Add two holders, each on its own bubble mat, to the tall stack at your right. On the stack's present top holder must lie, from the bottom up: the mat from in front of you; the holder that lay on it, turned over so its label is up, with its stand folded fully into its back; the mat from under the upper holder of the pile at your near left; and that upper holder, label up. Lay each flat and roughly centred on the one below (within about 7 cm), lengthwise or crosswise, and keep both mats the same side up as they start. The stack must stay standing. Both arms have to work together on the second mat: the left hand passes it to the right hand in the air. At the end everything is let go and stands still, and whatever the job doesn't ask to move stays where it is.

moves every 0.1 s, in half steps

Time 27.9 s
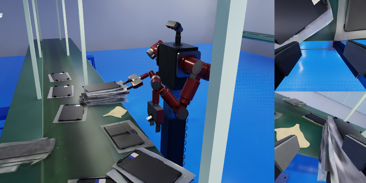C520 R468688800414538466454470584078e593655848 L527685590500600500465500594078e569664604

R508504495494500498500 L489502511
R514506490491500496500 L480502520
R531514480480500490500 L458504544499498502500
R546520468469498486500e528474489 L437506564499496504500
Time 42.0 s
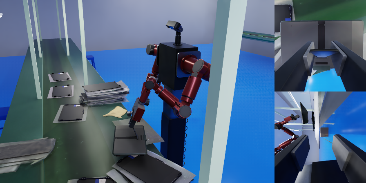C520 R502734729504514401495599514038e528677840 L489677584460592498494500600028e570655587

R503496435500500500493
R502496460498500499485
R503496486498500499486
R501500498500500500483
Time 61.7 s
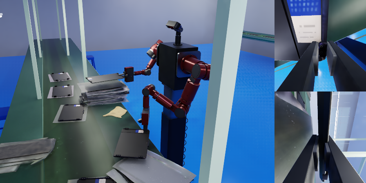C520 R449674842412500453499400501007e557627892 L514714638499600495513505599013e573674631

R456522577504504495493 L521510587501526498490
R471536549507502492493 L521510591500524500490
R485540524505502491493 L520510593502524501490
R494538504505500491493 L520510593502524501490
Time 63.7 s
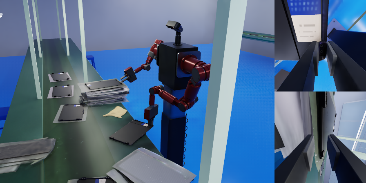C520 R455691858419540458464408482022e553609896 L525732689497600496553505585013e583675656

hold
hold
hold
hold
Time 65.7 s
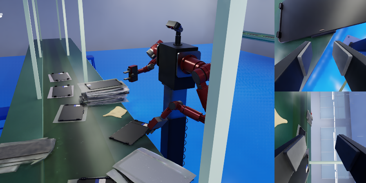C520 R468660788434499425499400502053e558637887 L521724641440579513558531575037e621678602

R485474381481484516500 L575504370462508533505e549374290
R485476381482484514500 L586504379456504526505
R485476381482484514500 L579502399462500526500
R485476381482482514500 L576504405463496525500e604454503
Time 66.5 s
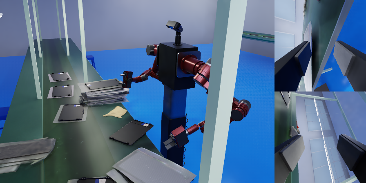C520 R463653743456471415514404526059e532669860 L547723595414540469528588538041e649655582

R498496478 L536510422461488519500
R498498495 L529512423463488518500
L502510428476494512500
L476510433490498505500e467506481
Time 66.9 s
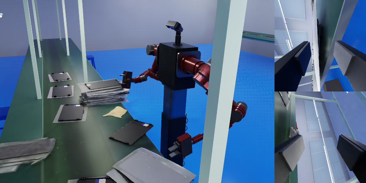C520 R463652741457470415514405526059e530670859 L550725579413522456516597519041e648659585

L475504452495498502500
L481502471
L490502486
L497500497
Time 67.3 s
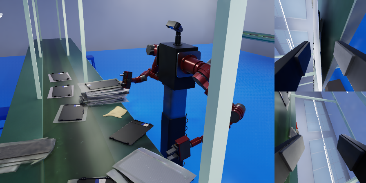C520 R463652741457470415514405526059e530670859 L547726574413521455515597517041e644659583

hold
hold
L495502496
L489502494
L478500490
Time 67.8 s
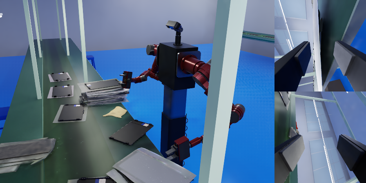C520 R463652741457470415514405526059e530670859 L545726573413521456515597517041e643659582

L470500484
L459498478
L452498475
L500500500
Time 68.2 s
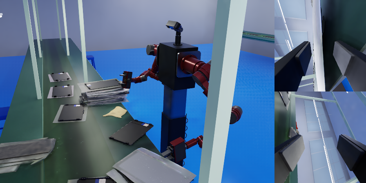C520 R463652741457470415514405526059e530670859 L540725570413521455514597517041e640660582

L500500500
L484514492
L481506488
L493496497
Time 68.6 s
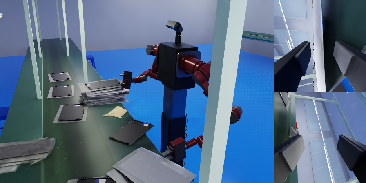C520 R463652741457470415514405526059e530670859 L539726569413521455515597517041e640661582

hold
hold
L500500500501500498473
L500500500501500498473
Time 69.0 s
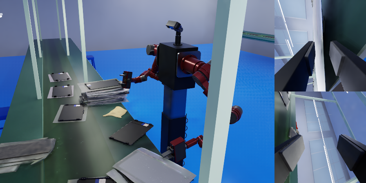C520 R463652741457470415514405526059e530670859 L539726570413522455515597518021e640660581

L500498500498502499506
L498498499500502500514
L483500489
L466502483
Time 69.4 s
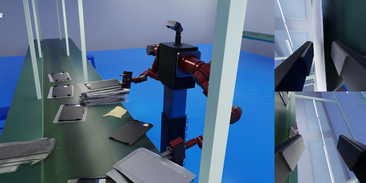C520 R463652741457470415514405526059e530670859 L537726568413522456516597517032e639661581

L475498488494500504488
L491496496488500508488
L498498499490500509485
L498498499490500509488
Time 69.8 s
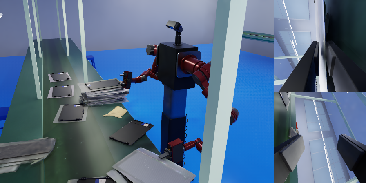C520 R463652741457470415514405526059e530670859 L535726567412513455510599510010e636664583

L497500501491500507489
L497500501494500504491
L498500499499500502493
L500500500500500500493
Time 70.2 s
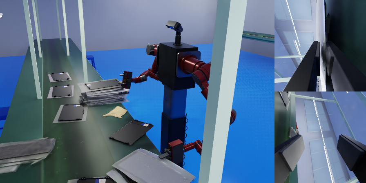C520 R463652741457470415514405526059e530670859 L534726567412509454507600507009e634666585

L500500500500502500493
hold
hold
hold
hold
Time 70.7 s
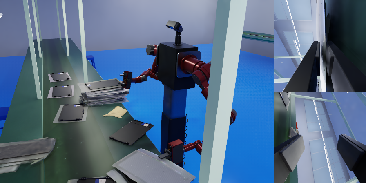C520 R463652741457470415514405526059e528669859 L534726567411509454507600507009e635665585

R485500499500494500500 L498486499
R469500497500486500500 L498472499497500501493
R463500497501484503500 L498444499495500502493
R461498496501486503500 L494418498496500505493
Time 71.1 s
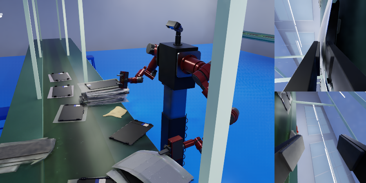C520 R457653740465470411510405529059e517664861 L533716567411506454505600504009e637661582

R477498498501492503500 L493398497496502505493
R494498500 L491386496493502506493
L471392498494508504493
L451400499497514501493e476436438
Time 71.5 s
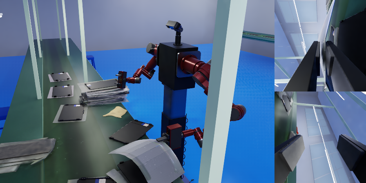C520 R455652740467470411511405528059e512662861 L528692566410502457502600501009e639650573

L430406497497520501493e455430432
L415412500497524501493
L411412503499526502493
L410416507499528502493
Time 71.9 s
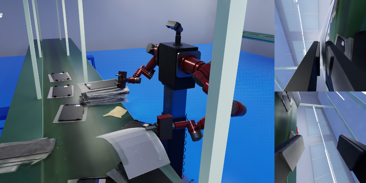C520 R455652740467470411511405528059e512662861 L510674567403502475502600501009e630637561

L415422521497528501493
L421426534497528503493
L427434552499528504493
L430440566499530502493
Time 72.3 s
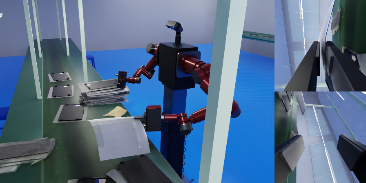C520 R455652740467470411511405528059e512662861 L493661577400502498502600499009e620631557

L435446582501532503493e453502495
L439448594500532504493
L440452601500532504493
L440452601499532502493
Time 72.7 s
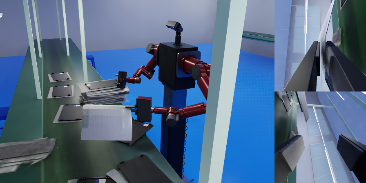C520 R455652740467470411511405528059e512662861 L480653599403502524502600500009e608632557

L443454605499532502493
L445452605500532504493
L452458610500530504493
L460460613499528504493
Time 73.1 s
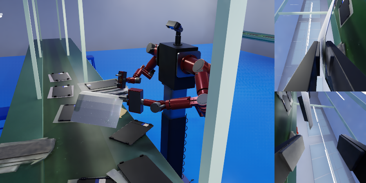C520 R455652740467470411511405528059e512662861 L470645623411501546501600500009e589627558

L469468617499524502493
L475472619499520502493
L485480625502518501493
L491482627500516500493
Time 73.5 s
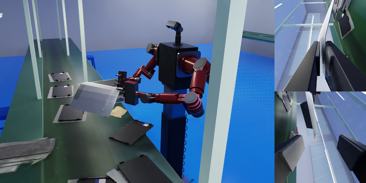C520 R455652740467470411511405528059e512662861 L465641649419502558501600498009e574629565

L494484624502516501493
L497484621502514501493
L497490599500512500493e457536552
L497490582504510501493
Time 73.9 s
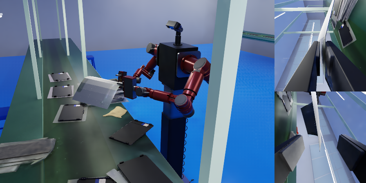C520 R455652740467470411511405528059e512662861 L464639672425501566501600499009e564635575

L497490554501506503493
L501496532
L501498513
L500500504
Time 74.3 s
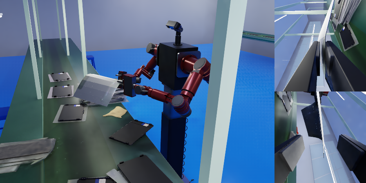C520 R455652740467470411511405528059e512662861 L464638678426500567500600499009e561638580

hold
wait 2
R499498491503500499500
R496494483
R489482466507500498495
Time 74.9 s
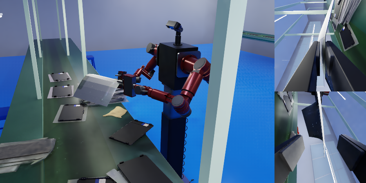C520 R454652737467473410510404525058e511663859 L464638678426500567500600499009e561638580

R486476448511500498495
R483470442504500500492
R481472437503500499493
R481478442500500500489
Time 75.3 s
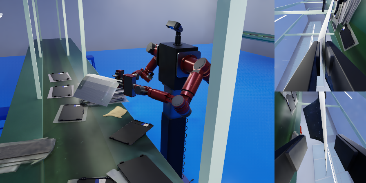C520 R450648725466479408508402520046e509668848 L464638678426500567500600499009e561638580

R483478449497500501490
R490490470500500500480
R499494491498500499482
R501498498500500500495
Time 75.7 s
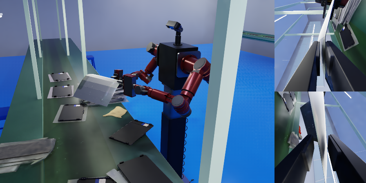C520 R448646719466478408508402520024e507670842 L464638678426501567500600499009e561638580

hold
hold
hold
R500500500500500500485
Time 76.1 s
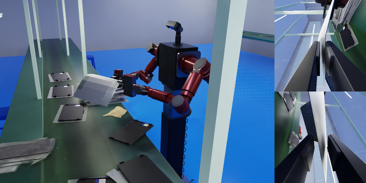C520 R448646719466478408508402520018e507670842 L464638678426501567500600499009e561638580

R500500500500500500485
hold
hold
hold
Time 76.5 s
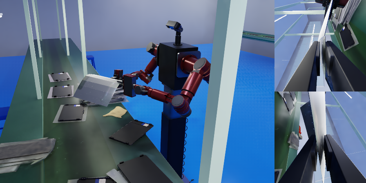C520 R448646719466478408509402520011e507670842 L464638678426501567500600499009e561638580

hold
R500500500500500500490
R500500500500500500490
R500500500500500500491
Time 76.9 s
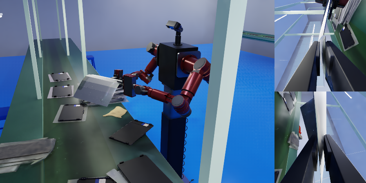C520 R448646719466478408509402520009e507670842 L464638678426501567500600499009e561638580

R500500500500500500492
R500500500500500500492
hold
hold
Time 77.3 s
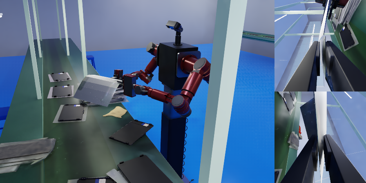C520 R448646719466478408509402520009e507670842 L464638678426501567500600499009e561638580

hold
hold
hold
hold
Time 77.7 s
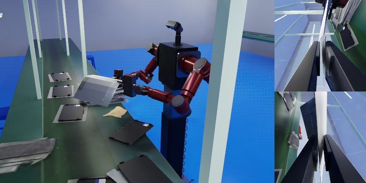C520 R448646719466478408509402520009e507670842 L464638678426501567500600499009e561638580

hold
hold
L500500500500500500514
L500500500500500500505
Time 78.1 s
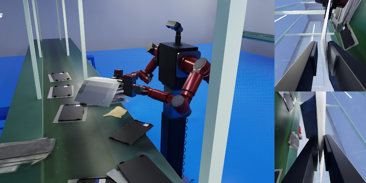C520 R448646719466478408508402520009e507670842 L464638678426501567500600499017e561638580

L500500500500500500495
hold
hold
hold
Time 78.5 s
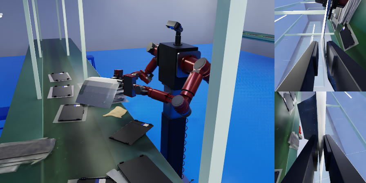C520 R448646719466478408509402520009e507670842 L464638678426501567500600499014e561638580

hold
L500500500501500498515
L500500500500500500515
hold
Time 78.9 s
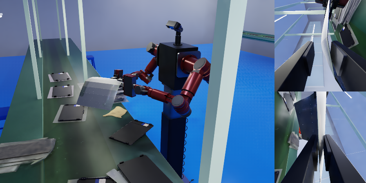C520 R448646719466478408509402520009e507670842 L464638678426501567500600499029e561638580

hold
hold
hold
R500468517492506503492 L525500490500500500513
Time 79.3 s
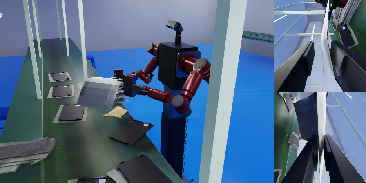C520 R448644720466477409510403521009e509671841 L465638678426500567500600499034e562639579

R501434532485512507492 L549500482500500500513
R503412544480518507492 L553528477501500498507
R504396553476520508492 L556554476
R489406562476522506492 L538552484
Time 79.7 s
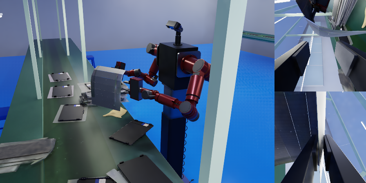C520 R448624731456461419520408533009e521678834 L476644674426500568500600499045e572645575

R477422566483526506492 L518542492
R459444574487530506492 L506522496
R443464583490530503492 L501508498
R432482590496530500492
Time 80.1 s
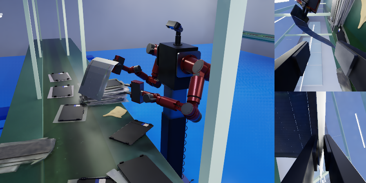C520 R437614748441453434532411534009e529681825 L478648673426501567500600499045e574647575

R424492593498530499492
R422496594501526498492
R422498594500522500492e470496512
R421498596500516500492
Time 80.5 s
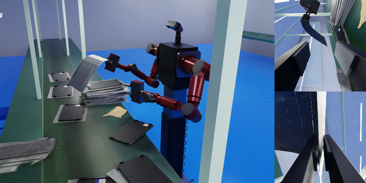C520 R420613769429454446537411528009e525681826 L478648673426501567500600499045e574647575

R423500597501510498492
R423500597503510499492
R422502599504512500492
R422502599503512499492
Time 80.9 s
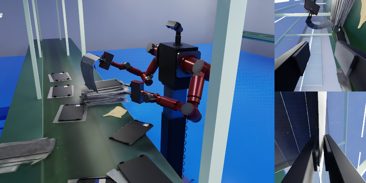C520 R403614790425455452538411525009e515674844 L478648673426501567500600499045e574647575

R423502597503510499492
R423502597504510500492e454422605
R425504598504510500492
R450518588506510496492
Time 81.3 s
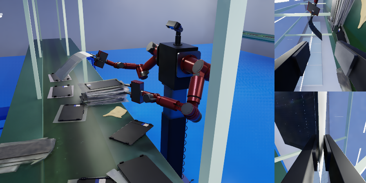C520 R387615810421456457538410522009e507659863 L478648673426501567500600499045e574647575

R472536575510508491492
R510564557508504486492
R543586546512502481492
R562594540512500481492
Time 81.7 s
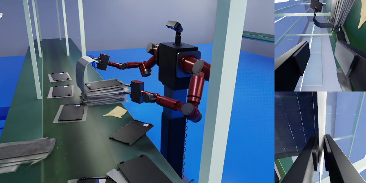C520 R392629822416468457528405514009e516654873 L478648673426501567500600499045e574647575

R572592540512500481492
R582588544510500480492
R589580546508500484492
R591580547508500484492
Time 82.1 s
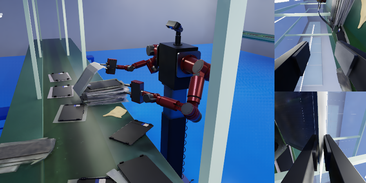C520 R410646832413481455517402508009e535647884 L478648673426501567500600499045e574647575

R591580547509500482492
R591578547510500480492
R592578545510500480492
R590580545510500480492
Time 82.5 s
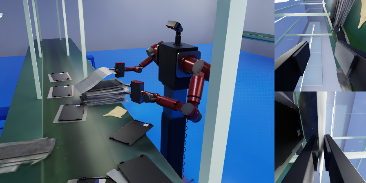C520 R429662842411496454504400502009e549634891 L478648673426501567500600499045e574647575

R587584546510500480492
R579588540510500480492
R572590536510500480492
R543572523505500487492
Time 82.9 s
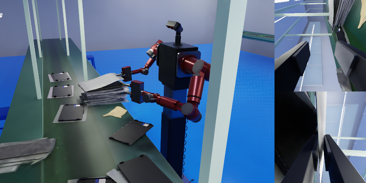C520 R445680850412510454491401495009e556626893 L478648673426501567500600499045e574647575

R518558509502500494492
R507536503
R504522501
R500510500
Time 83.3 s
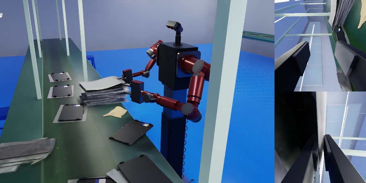C520 R447687850412512455490401494009e555630892 L478648673426501567500600499045e574647575

hold
hold
hold
R500500500501500498514
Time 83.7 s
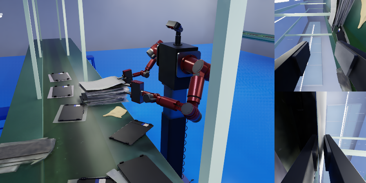C520 R447687850412512455489401494013e555630892 L478648673426501567500600499045e574647575

hold
R500500500500500500492
R500500500500500500487
hold
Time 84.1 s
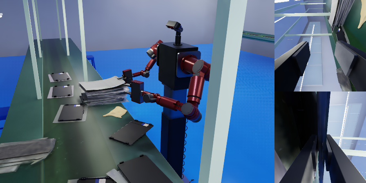C520 R447687850412512455489401494010e555630892 L478648673426501567500600499045e574647575

hold
hold
hold
R505500504500500500514
R511500506500500500514
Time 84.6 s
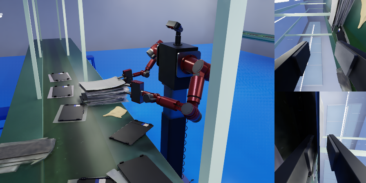C520 R447687851412512455489401494022e556629892 L478648673426501567500600499045e574647575

R552502520
R594504533
R604516490498492499506
R597520442498484499506
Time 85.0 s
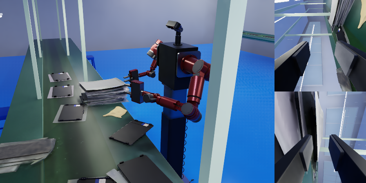C520 R466688850414511450491401494029e562624892 L478648673426501567500600499045e574647575

R590518425497484501507
R590516419497484503505
R587516417497484503506
R583518416497484501505
